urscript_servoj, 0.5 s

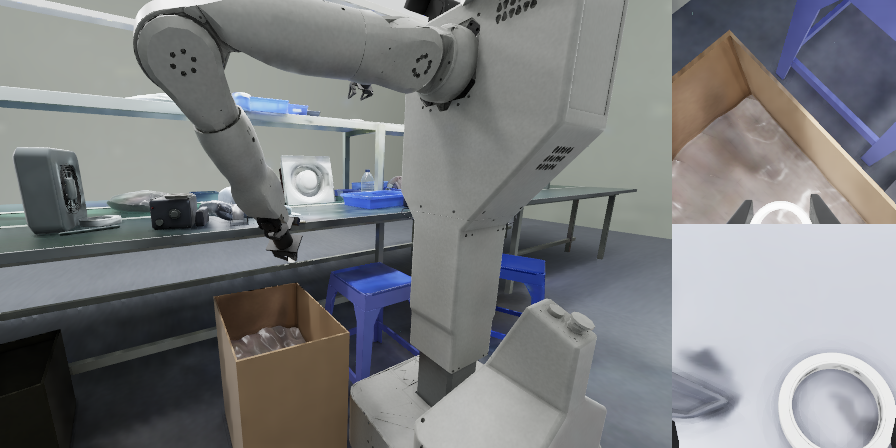R joints -108 -28 85 40 -97 -53 -12, 945 -254 595, 83 9 -54, 11 -99 0, 89. L joints 35 87 -88 -114 56 6 2, 361 356 -93, 46 -43 -78, -68 -73 0, 23. Camera -498 652 206, 86 -47 -20, -48 -88 0
servoj([-1.8912, -0.4893, 1.4918, 0.7032, -1.6979, -0.9329, -0.2107]) # right
rq_move(4) # right
servoj([0.6111, 1.5215, -1.5353, -1.9931, 0.9763, 0.0969, 0.0377]) # left
rq_move(190) # left

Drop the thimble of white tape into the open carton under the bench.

rq_move(1) # right
servoj([0.5739, 1.4158, -1.5694, -1.8538, 0.9360, 0.0371, 0.0479]) # left
rq_move(228) # left
